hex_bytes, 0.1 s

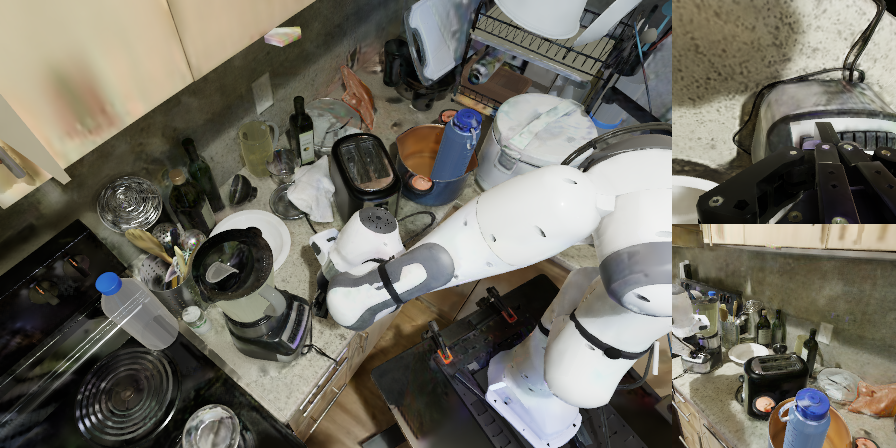R -49 921 375, -35 93 -9, -15 -15 -98, 0. Camera 1032, 0 84 55, 100 0 0

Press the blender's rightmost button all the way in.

7F47FD81D800800800FF1
